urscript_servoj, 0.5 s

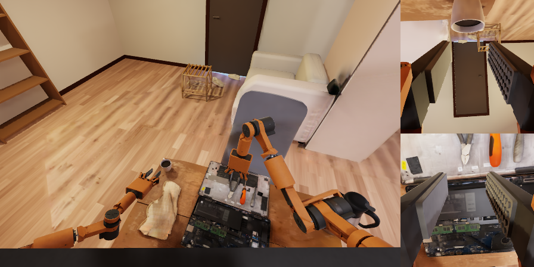R joints 141 -94 -110 -64 14 114 46, 479 -160 201, 1 0 -100, -42 -91 0, 36. L joints -92 -64 152 -87 60 38 88, 565 242 135, 85 -23 -47, 29 96 6, 37. Torso joints 120. Base. Camera 55 1 928, 71 0 -70, 0 -100 0
servoj([2.4689, -1.6342, -1.9121, -1.1190, 0.2467, 1.9811, 0.7970]) # right
rq_move(127) # right
servoj([-1.6117, -1.1139, 2.6560, -1.5166, 1.0501, 0.6684, 1.5413]) # left
rq_move(125) # left
set_torso([0.120])
set_base([0.000, 0.000, 0.0000])

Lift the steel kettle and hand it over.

servoj([2.4470, -1.5622, -1.9043, -1.2722, 0.3072, 2.0729, 0.6888]) # right
rq_move(123) # right
servoj([-1.6115, -1.1136, 2.6559, -1.5167, 1.0488, 0.6679, 1.5413]) # left
rq_move(120) # left
set_base([0.000, 0.000, 0.0006])
